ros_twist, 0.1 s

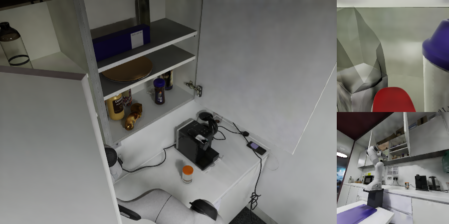R 471 348 780, 89 25 -37, 27 -96 0, 31. Camera -359 496 1584, 58 -49 -64, -65 -76 0

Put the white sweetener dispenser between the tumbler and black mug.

twist: {linear: {x: 0.003, y: 0.000, z: 0.001}, angular: {x: 0.00, y: 0.00, z: 0.00}}
gripper: {position: 0.025}
